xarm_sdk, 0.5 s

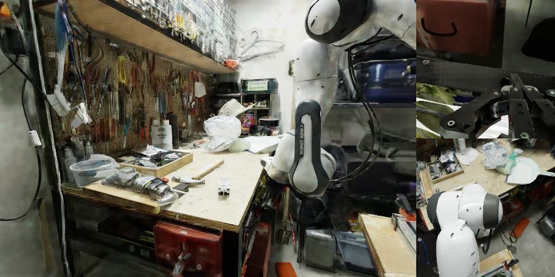R 454 -263 -162, 32 -19 -93, -9 97 -23, 0. Camera 297 484 252, 47 -87 -17, -88 -47 -1
arm.set_servo_cartesian([454.1, -262.9, -161.9, -166.3, 17.2, -170.7])
arm.set_gripper_position(0)

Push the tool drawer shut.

arm.set_servo_cartesian([462.2, -264.7, -164.9, -166.1, 17.8, -171.5])
